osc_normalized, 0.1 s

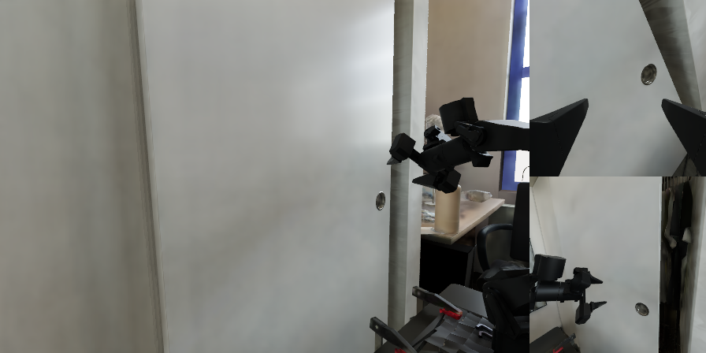R 267 -136 307, 88 -34 -34, -48 -65 -59, 85. Camera -61 588 380, 79 -60 -11, -61 -80 -3

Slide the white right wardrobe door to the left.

[0.000, -0.004, 0.001, -0.005, -0.006, -0.006, -0.98]
